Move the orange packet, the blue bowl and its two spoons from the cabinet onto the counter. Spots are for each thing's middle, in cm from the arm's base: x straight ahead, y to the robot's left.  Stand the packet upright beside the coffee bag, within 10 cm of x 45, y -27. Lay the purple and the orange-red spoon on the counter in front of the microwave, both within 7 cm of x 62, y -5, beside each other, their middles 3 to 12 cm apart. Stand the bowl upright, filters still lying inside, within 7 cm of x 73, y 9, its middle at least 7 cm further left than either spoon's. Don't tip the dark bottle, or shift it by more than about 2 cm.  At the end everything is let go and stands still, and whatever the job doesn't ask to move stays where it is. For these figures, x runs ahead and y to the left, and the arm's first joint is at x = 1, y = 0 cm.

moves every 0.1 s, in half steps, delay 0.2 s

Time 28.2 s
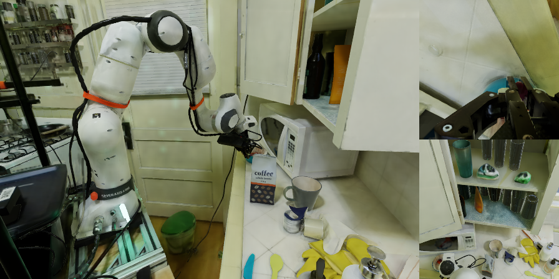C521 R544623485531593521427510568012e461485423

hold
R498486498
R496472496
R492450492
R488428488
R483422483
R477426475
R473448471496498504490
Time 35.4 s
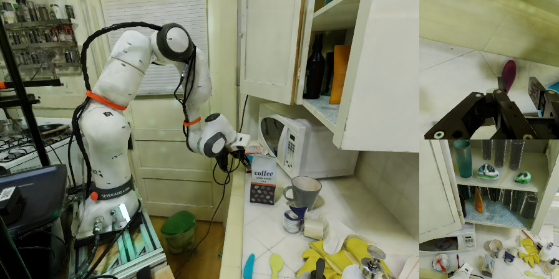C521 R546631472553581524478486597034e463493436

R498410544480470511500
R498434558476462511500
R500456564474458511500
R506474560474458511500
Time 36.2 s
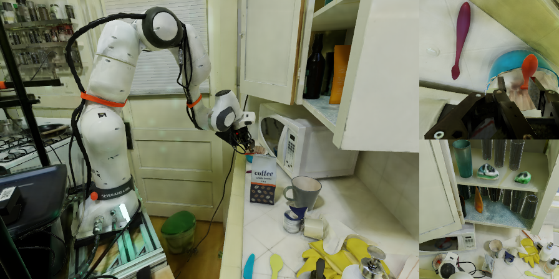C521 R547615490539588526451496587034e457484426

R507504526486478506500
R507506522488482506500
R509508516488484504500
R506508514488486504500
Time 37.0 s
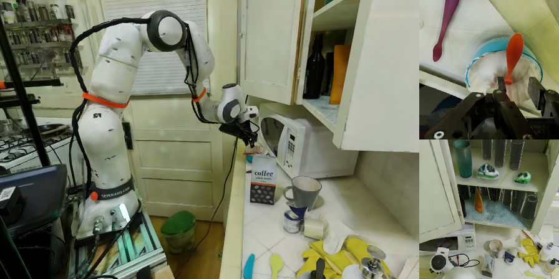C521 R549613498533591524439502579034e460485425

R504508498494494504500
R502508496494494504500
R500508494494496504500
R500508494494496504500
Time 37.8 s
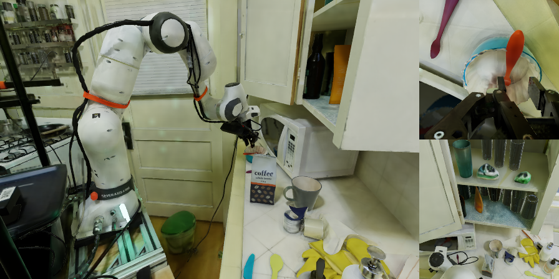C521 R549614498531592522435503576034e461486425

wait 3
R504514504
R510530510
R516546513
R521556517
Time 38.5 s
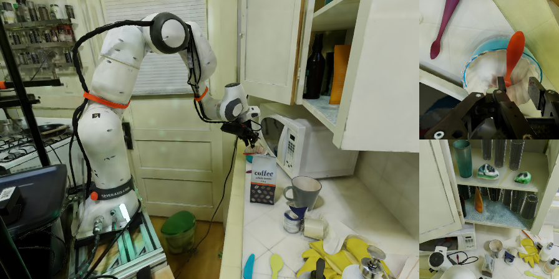C521 R549614498530593522435503576034e462486425

R525556519
R525552519
R525542519
R523536517502500494500
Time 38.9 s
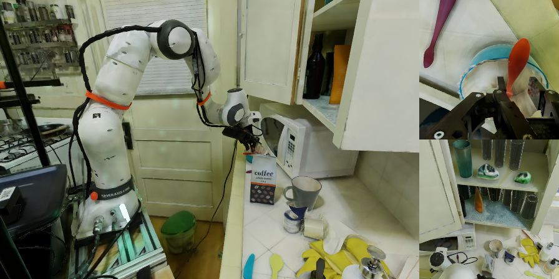C521 R551623500528594521435502576034e466491428

R521526515502502494500
R518518513504502494500
R514510513504502494500
R512504510504502494500
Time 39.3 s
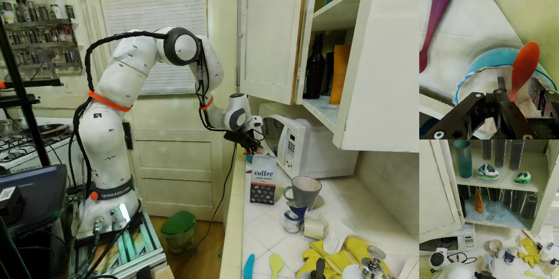C521 R552627501528594521435502576034e469495430

R510500508504502494500
R508498508504502494500
R508498506504502494500
R506498506502502494500
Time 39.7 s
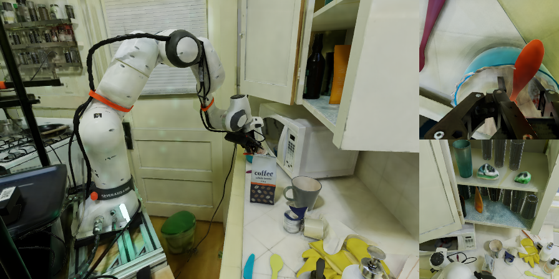C521 R553628501528594521435502576034e470496431

R504500504502502496467
R500502504502502496467
R500500502502500498470
R500500498500500500480
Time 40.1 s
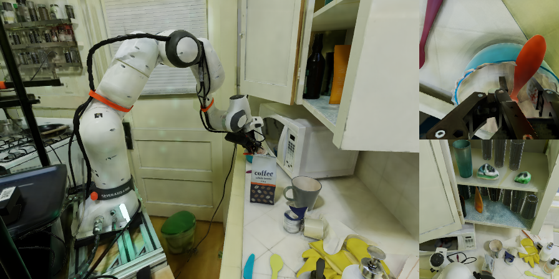C521 R554628502530593522435503576026e469496431

R498500496500500500490
R498500496500500500491
R498500496500500500491
R498500496500500500491
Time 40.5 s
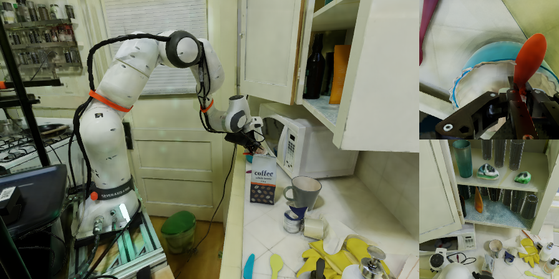C521 R554628502531593522435503576010e469496432

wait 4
R494486496
R492472494
R490450492
R486428489
R482422487
R477424483
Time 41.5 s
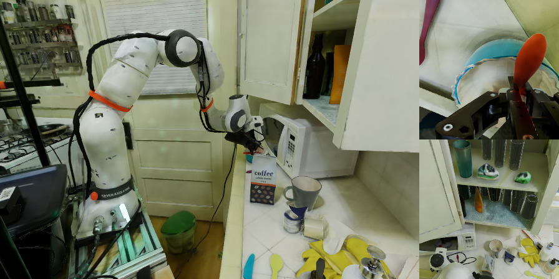C521 R555626502532592523435503576010e469495431

R477446483496500506491
R477466485496500506491
R480482487496500506491
R482492491496500506491
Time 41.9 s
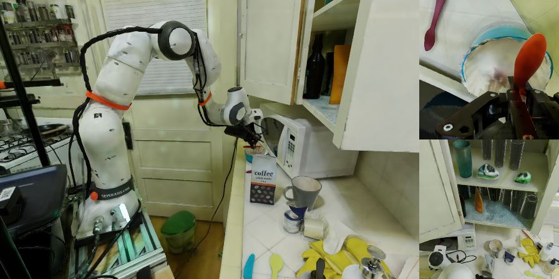C521 R554617502533591524436504576010e465490428

R484492493496500506491
R488490492496500506491
R490488494496500506491
R492490496
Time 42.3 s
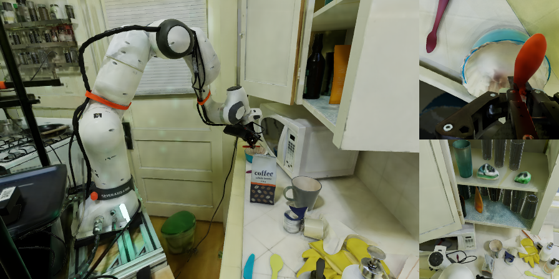C521 R553617501532592523436504576010e464489428

R496494496
hold
hold
R502504500
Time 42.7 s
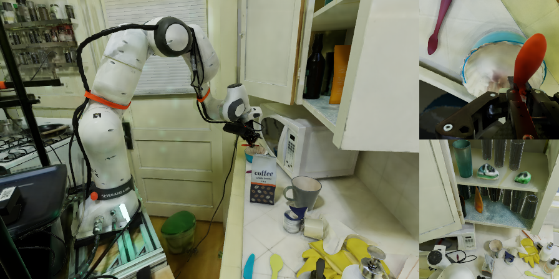C521 R552615501530593522436503576010e463488427

R502502502
R502502504
R502502504
R502502504
R502502502
R502502502
R502502502
R505502484502506498491
R509502466504512494491
R512502436506522492491
R513500413508530488491
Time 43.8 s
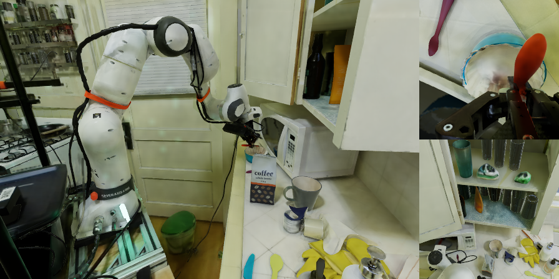C521 R552616500530593521436503577010e463488427

R507496414507530486491
R503490412507532484491
R499488414507532484491
R499486412507534484491
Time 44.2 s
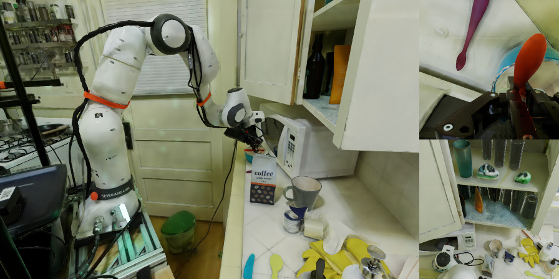C521 R556618486537591518448504585010e461487427

R499490410509534486491
R501496410509534486491
R501498424509528486491
R506514440508524488491
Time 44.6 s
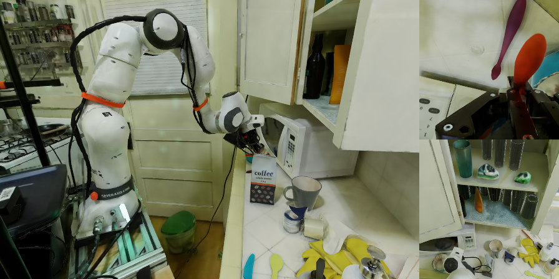C521 R557618474545588514462505592010e458486430

R510532458508520490491
R511532478508514492491
R516542491506508492491
R518542501504504494491
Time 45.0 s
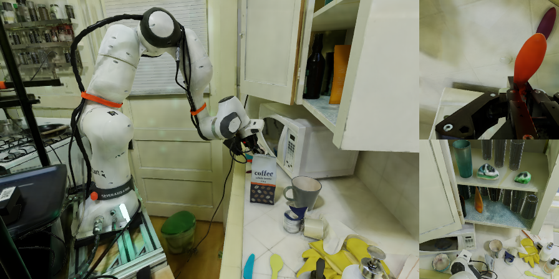C521 R558620463550586510473505596010e456486433

R520540505504502494491
R524532509504502494491
R528526511504502494491
R528522513506502494491
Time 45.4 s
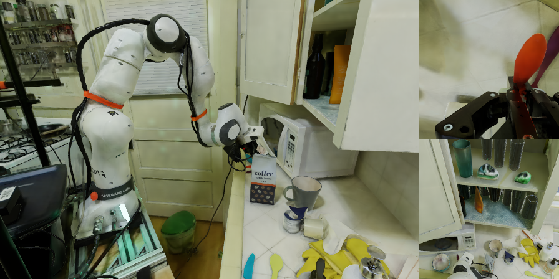C521 R557626461550586509475504597010e459490436

R526520513506502494491
R526520513506500494491
R525522515506500494491
R525522515506500494491
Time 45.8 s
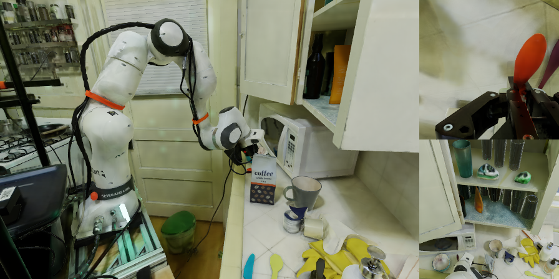C521 R559630461551586508476505597010e461493438

R523516515506500494491
R519510515506500496491
R519504515506500496524
R517500515506502496524
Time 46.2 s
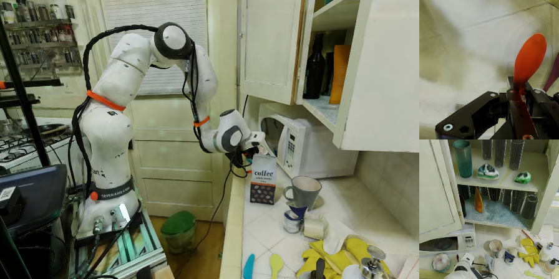C521 R560632461551586508476505597010e463495439

R516500513506500496523
R514500513504500496514
R512502512504500496505
R508504508
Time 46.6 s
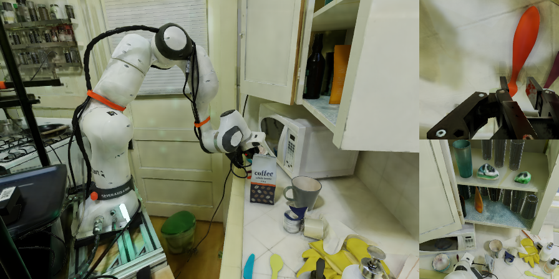C521 R560632461551585509476504597031e463496440

R504504504
hold
hold
hold
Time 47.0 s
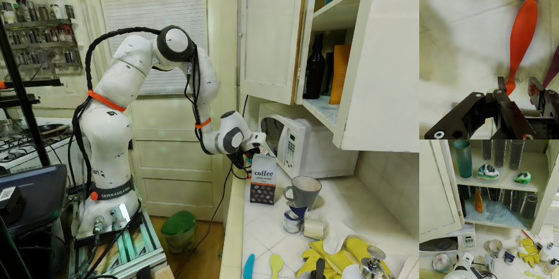C521 R562633463553584510476503597034e464497440

R500496498
R500496498
R498496498
R498496498
R498496498
R498496498
R498496498
R498496498
R498496498
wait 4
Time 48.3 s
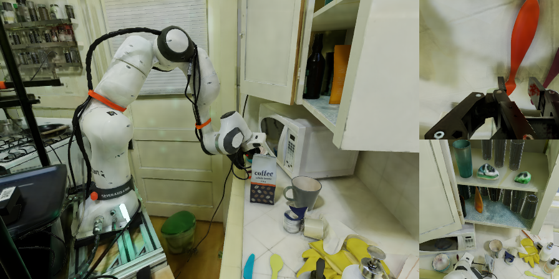C521 R562633463553584510476503597034e464497440

hold
R496502498
R496502498
R496502498
R496484498500504506500
R496466498498508512500
R494430496499512522500
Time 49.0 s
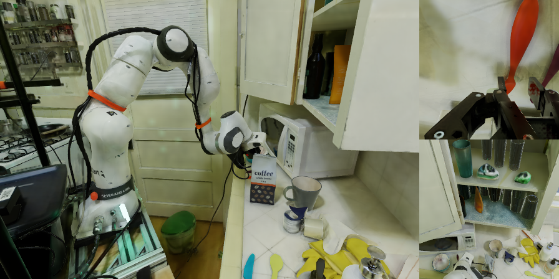C521 R562632463553584511476503597034e464496440

R496396496499514530500
R499368484499498532500
R503350472497482530500
R502364458495464522508
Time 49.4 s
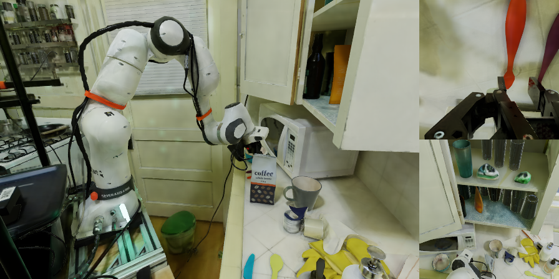C521 R561625462545589507481502598034e461489432

R500386454495456518508
R495408460497450514511
R491420466498446512505
R493408464502446508511
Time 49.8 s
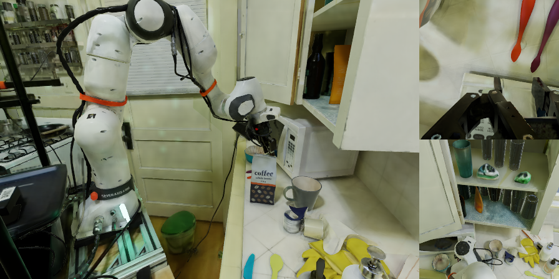C521 R562604455534594509467502595043e454478414

R499392460504446504507
R502372458510456496513
R504360458516464491508
R505356460519472485514
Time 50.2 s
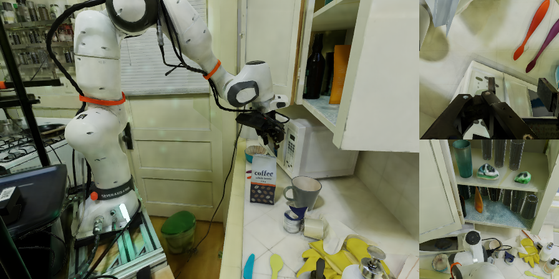C521 R562591447528595516445502583056e446473408

R505356462521476481508
R507356462523480479514
R507358460523482479508
R510358456525486477513
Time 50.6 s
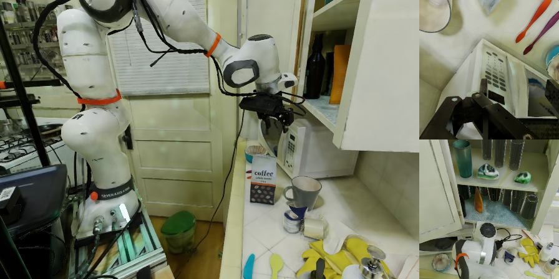C521 R563570439532591527435501576072e434469406

R516358453525490475507
R532368453527502473508
R544380450527514471500
R554404456525524471500
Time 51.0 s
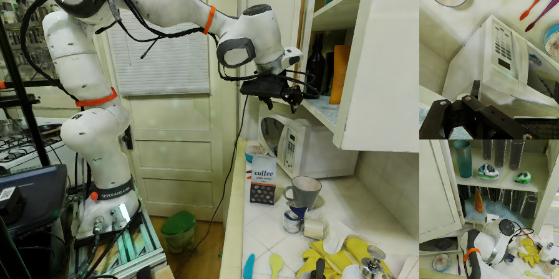C521 R565547429543582538432502574087e422467404

R561420458523532471500
R575436463523536469500
R583446469523536467500
R586462487519528469500
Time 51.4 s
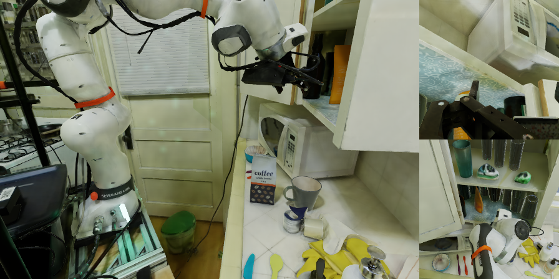C521 R571533421559571539444501583088e418467404

R584480503515520473500
R581492513513512478500
R579496515511508482500
R570498509507506486500
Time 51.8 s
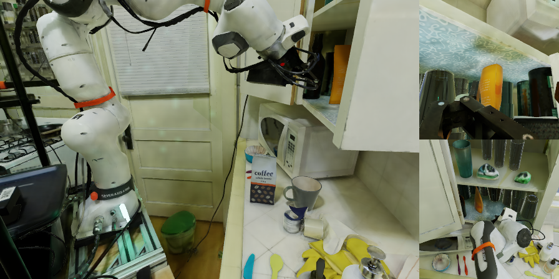C521 R578528419571560537454500589088e420467403

R566498508506504488500
R558500508504504488500
R554500510504504488500
R552502510504504490500
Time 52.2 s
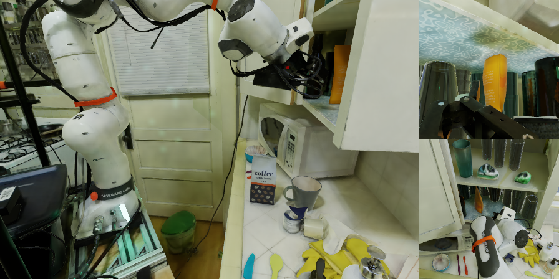C521 R584527421575554538456499590088e425467403

R550504510504504490500
R552504508504502490500
R546504506502502492500
R540504503500504494500
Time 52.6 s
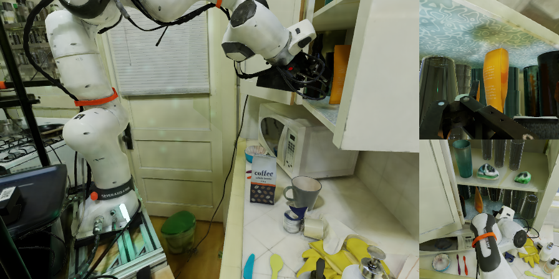C521 R587527423577551539456499590088e427468404

R534504503500504494500
R532504503
R530506501
R530506501
